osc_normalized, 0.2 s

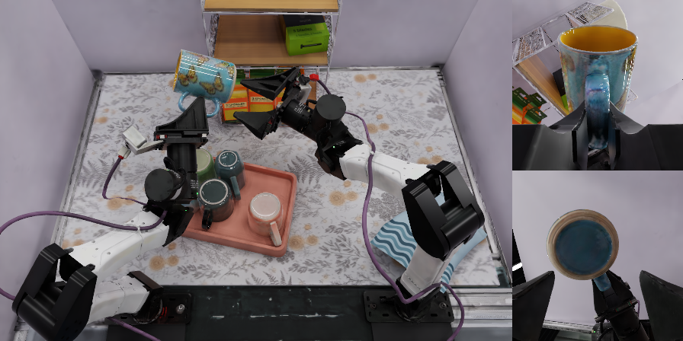R 367 65 332, 53 83 16, -8 23 -97, 90. L 336 161 356, 92 6 40, -36 -33 88, 15. Camera -185 26 975, 50 2 -86, 0 -100 -3

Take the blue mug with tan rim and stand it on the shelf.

[-0.060, -0.102, -0.058, -0.049, 0.046, -0.226, -1.00, 0.045, -0.024, -0.024, 0.208, 0.009, 0.102, 1.00]
